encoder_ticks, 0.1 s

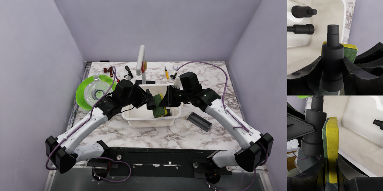R joints 38 81 78 -40 -26 33, 233 -5 268, 25 76 -60, 38 -65 -66, 13. L joints -36 63 60 -28 4 -70, 259 69 271, 66 -54 -53, 19 -56 81, 37. Camera -162 30 974, 53 8 -85, 10 -99 -3
2477,2965,2940,1597,1755,2427,13,1634,2770,2733,1725,2089,1251,37

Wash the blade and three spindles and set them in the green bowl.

2456,3033,3008,1613,1723,2430,0,1631,2770,2735,1724,2075,1248,0
